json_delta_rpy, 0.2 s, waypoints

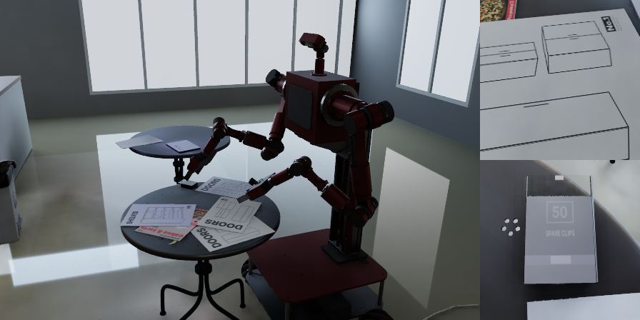R 533 -266 73, 38 -41 -83, -74 -68 0, 88. L 383 87 86, 55 -60 -58, -73 -68 0, 87. Camera 988 1677 873, -32 -88 -34, -94 34 0

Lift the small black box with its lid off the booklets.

{"right": {"position": {"x": 1.6, "y": 1.0, "z": 2.4}, "rotation": {"roll": 0.0, "pitch": -0.3, "yaw": 0.2}, "grip": 0.94}, "left": {"position": {"x": -8.0, "y": -30.5, "z": -14.8}, "rotation": {"roll": 2.3, "pitch": 2.0, "yaw": -5.6}}}
